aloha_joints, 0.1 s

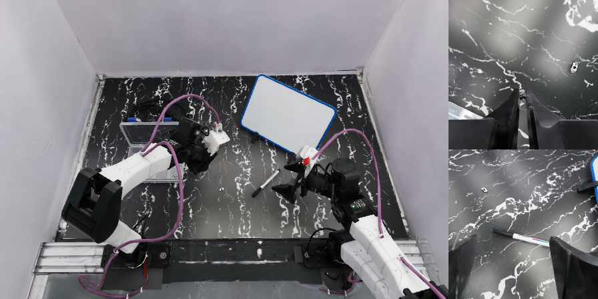R joints 14 37 16 0 -43 -12, 206 -142 137, 51 82 -27, 85 -53 -2, 77. L joints -30 87 55 -25 17 25, 277 97 74, 29 -52 -81, -87 -50 1, 8. Camera -182 29 957, 51 0 -86, 0 -100 -1
[-0.528, 1.525, 0.952, -0.443, 0.303, 0.435, 0.09, 0.244, 0.643, 0.275, -0.001, -0.747, -0.214, 0.88]

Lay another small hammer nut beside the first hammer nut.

[-0.585, 1.603, 1.031, -0.512, 0.378, 0.593, 0.00, 0.244, 0.643, 0.275, -0.001, -0.747, -0.214, 0.88]
